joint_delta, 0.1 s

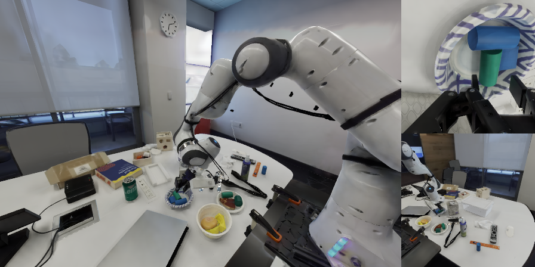R joints 19 51 -2 -107 124 170 -91, 584 142 64, 39 26 -88, 17 92 35, 43. Camera 85 490 611, 68 -65 -34, -68 -73 4

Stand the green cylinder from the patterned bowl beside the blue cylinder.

R513549492550509499494499
